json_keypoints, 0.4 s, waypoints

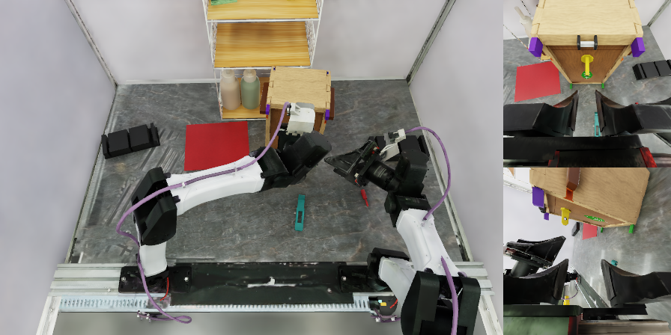R 267 -195 178, 72 66 -23, 12 -43 -89, 69. L 313 -81 216, 91 -12 -40, -13 -99 0, 33. Camera -189 12 955, 50 2 -87, 0 -100 -3
{"right": {"points": [181.4, -274.5, 205.3, 262.1, -175.9, 218.0, 272.5, -214.6, 138.2]}, "left": {"points": [204.3, -66.8, 264.0, 310.1, -107.1, 216.2, 316.8, -54.8, 216.0]}}

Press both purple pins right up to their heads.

{"right": {"points": [181.8, -275.5, 204.7, 262.5, -177.5, 216.5, 272.5, -214.3, 139.2]}, "left": {"points": [204.6, -67.1, 262.3, 310.8, -105.9, 215.2, 317.2, -56.9, 215.3]}}
